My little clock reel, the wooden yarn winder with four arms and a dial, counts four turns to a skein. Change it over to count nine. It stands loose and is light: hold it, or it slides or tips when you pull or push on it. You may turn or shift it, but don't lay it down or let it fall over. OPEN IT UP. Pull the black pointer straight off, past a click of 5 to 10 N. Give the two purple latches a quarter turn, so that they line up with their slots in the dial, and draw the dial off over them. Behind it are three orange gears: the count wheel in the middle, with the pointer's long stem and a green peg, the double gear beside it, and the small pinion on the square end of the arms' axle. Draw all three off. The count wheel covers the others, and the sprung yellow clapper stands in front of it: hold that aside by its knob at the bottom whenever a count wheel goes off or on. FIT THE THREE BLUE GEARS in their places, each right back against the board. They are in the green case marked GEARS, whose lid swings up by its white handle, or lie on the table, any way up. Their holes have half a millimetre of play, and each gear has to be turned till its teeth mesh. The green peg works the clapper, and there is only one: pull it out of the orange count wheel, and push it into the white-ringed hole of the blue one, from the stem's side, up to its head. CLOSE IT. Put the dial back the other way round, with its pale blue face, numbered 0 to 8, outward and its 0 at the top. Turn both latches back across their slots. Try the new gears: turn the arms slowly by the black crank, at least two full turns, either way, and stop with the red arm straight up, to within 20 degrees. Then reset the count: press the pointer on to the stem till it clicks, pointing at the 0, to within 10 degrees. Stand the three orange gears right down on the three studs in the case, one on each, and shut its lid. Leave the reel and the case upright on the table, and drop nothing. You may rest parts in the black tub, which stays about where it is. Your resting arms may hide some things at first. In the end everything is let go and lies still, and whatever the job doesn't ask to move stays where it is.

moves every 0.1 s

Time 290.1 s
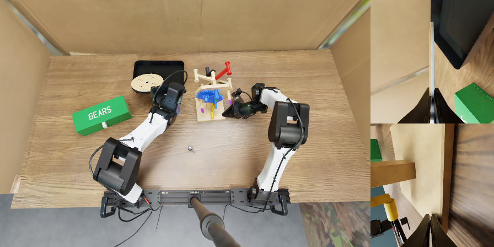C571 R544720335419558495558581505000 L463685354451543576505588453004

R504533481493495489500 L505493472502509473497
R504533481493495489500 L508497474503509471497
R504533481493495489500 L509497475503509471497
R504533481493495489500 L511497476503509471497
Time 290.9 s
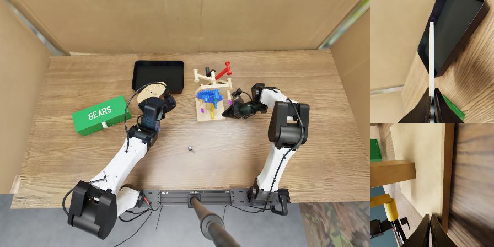C571 R544720335419558495558581505000 L465683339488553584543579456004

R504533481493495489500 L518496477504511471496
R504533481493495489500 L520496477503512471496
R504533481493495489500 L521496477503513471496
R504533481493495489500 L522495477503514472496
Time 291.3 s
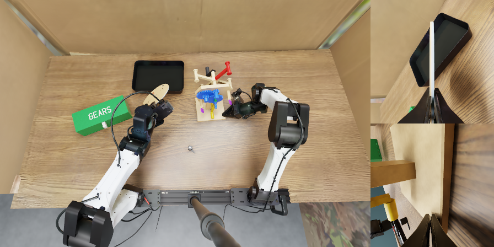C571 R544720335419558495558581505000 L467681334508549587559568456004

R504533481493495489500 L524495476503515472496
R504533481493495489500 L525494476503516472496
R504533481493495489500 L525494475502517473496
R504533481493495489500 L527494474501518474496
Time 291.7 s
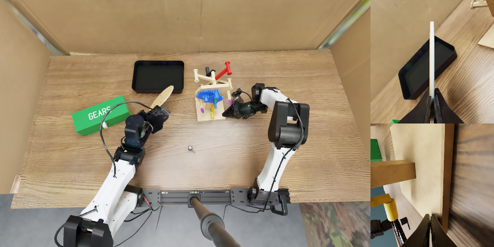C571 R544720335419558495558581505000 L472679329530539587569554452004

R504533481493495489500 L528493473501519474496
R504533481493495489500 L529492472501521475496
R504533481493495489500 L528493471500522476496
R504533481493495489500 L529493471499524477496
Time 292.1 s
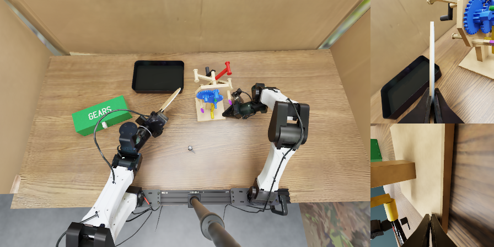C571 R544720335419558495558581505000 L477676323551525583572541444004

R504533481493495489500 L530493470498525479496
R504533481493495489500 L531494470497526480496
R504533481493495489500 L532496470495527482496
R504533481493495489500 L532500472493528484496
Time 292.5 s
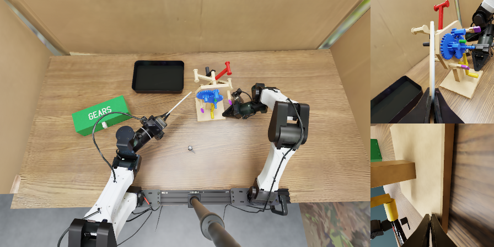C571 R544720335419558495558581505000 L484672319568512572566532432004

R504533481493495489500 L532501473492529485496
R504533481493495489500 L533503477490529487496
R504533481493495489500 L534506480488530489496
R504533481493495489500 L539507486488530491496
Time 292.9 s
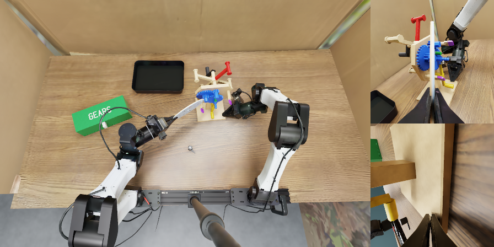C571 R544720335419558495558581505000 L493673315586505550549518415004

R504533481493495489500 L544502492490531491496
R504533481493495489500 L546504497491528493496
R504533481493495489500 L544510500490524495496
R504533481493495489500 L541513501490520497496
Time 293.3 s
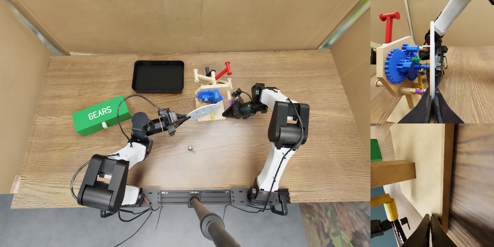C571 R544720335419558495558581505000 L506677318596503528528507404004

R504533481493495489500 L529506498493515497496
R504533481493495489500 L524505498495512498496
R504533481493495489500 L523506498496511498496
R504533481493495489500 L524508499497510499496
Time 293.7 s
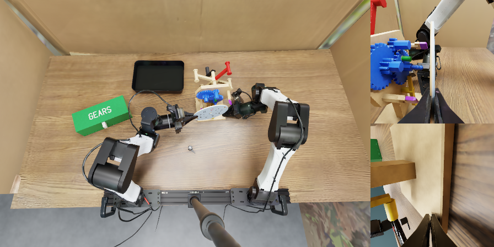C571 R544720335419558495558581505000 L513681320598502519519502402004

R504533481493495489500 L521507498497509499496
R504533481493495489500 L518504497498508499496
R504533481493495489500 L514501496499507499496
R504533481493495489500 L511500497499507499496
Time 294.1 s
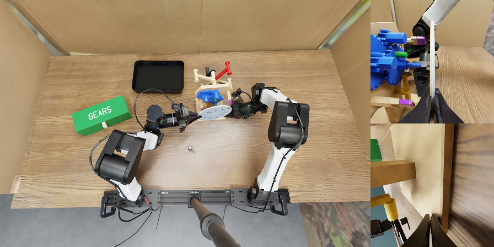C571 R544720335419558495558581505000 L517684321599503516516499401004

R504533481493495489500 L510498499499506499496
R504533481493495489500 L510498501499506499496
R504533481493495489500 L510499501499506499496
R504533481493495489500 L510500500499506499496
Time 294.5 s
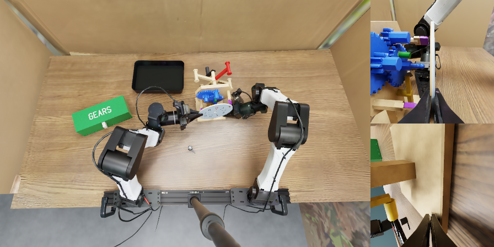C571 R544720335419558495558581505000 L518685323599502515515499401004

R504533481493495489500 L509499497499506499496
R504533481493495489500 L507497495500506499496
R504533481493495489500 L507496494500505499496
R504533481493495489500 L507496494500505500496
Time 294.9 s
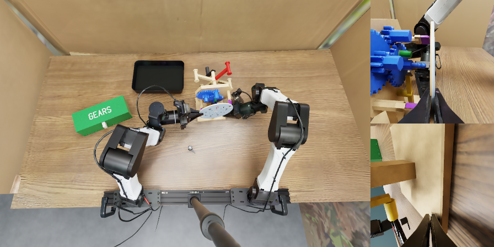C571 R544720335419558495558581505000 L518685324599502514514498401004

R504533481493495489500 L507497494500505500496
R504533481493495489500 L507496494500505500496
R504533481493495489500 L505496494501504499496
R504533481493495489500 L503498496
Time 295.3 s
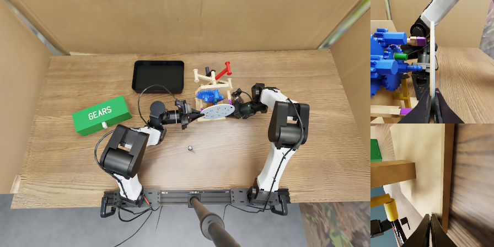C571 R544720335419558495558581505000 L519685323599502511511498401004

R504533481493495489500 L501499498
R504533481493495489500
R504533481493495489500
R504533481493495489500
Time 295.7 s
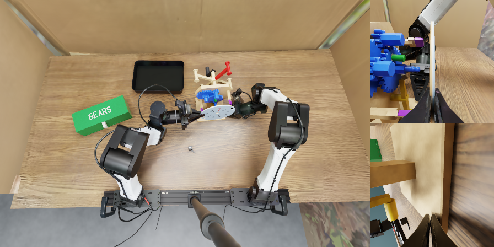C571 R544720335419558495558581505000 L520684322600501510510498400004

R504533481493495489500
R504533481493495489500
R504533481493495489500
R504533481493495489500 L499500503
R504533481493495489500 L498499506
R504533481493495489500 L497499508
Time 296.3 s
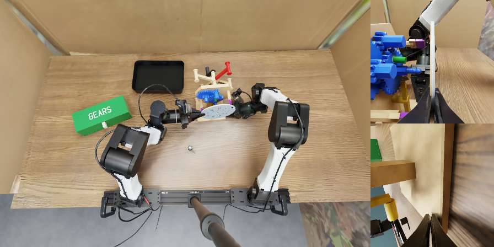C571 R544720335419558495558581505000 L520684323600501509509499400004

R504533481493495489500 L496500507500500501496
R504533481493495489500 L496502507
R504533481493495489500 L495502509
R504533481493495489500 L494501509
